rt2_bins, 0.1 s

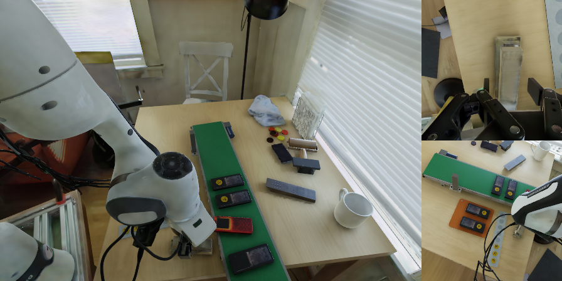R 366 -112 52, 0 -1 -100, 54 84 -1, 59. Camera 303 -359 679, 38 63 -68, 85 -53 -2

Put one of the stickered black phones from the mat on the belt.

0 130 134 129 128 128 142 0
